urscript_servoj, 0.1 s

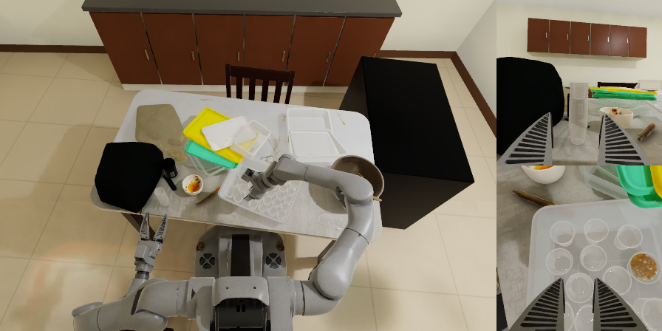R joints 8 -41 -109 -102 89 -53 0, 513 -36 49, 16 30 -94, 88 -48 0, 47. L joints 108 66 53 -79 -33 -78 38, 391 383 79, 99 -9 9, -10 -100 0, 75. Camera -97 4 1322, 52 -3 -85, -1 -100 3
servoj([0.1473, -0.7082, -1.9041, -1.7772, 1.5514, -0.9193, -0.0059]) # right
rq_move(156) # right
servoj([1.8766, 1.1440, 0.9182, -1.3822, -0.5715, -1.3613, 0.6554]) # left
rq_move(96) # left

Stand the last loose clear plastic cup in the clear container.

servoj([0.1605, -0.7189, -1.8919, -1.7919, 1.5622, -0.9372, -0.0084]) # right
rq_move(155) # right
rq_move(94) # left
